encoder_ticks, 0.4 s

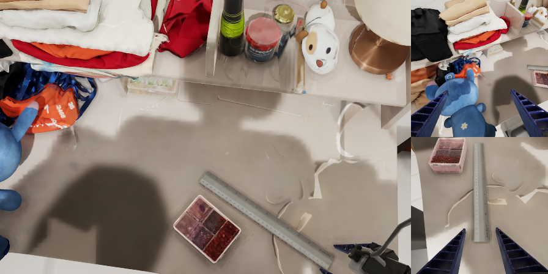R joints -20 -88 73 -114 -6 -9 -56, 227 -229 47, 33 65 -69, 89 -45 0, 52. L joints 65 51 68 -129 125 52 135, 247 421 343, 76 -30 -58, -36 -93 2, 103. Camera 150 2 882, 33 5 -94, 14 -99 0
1820,1042,2878,749,1977,1943,1414,52,2785,2626,2825,580,3468,2637,3586,103

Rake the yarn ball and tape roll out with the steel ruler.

1811,1084,2897,797,1989,1947,1412,49,2785,2626,2825,580,3468,2637,3586,103
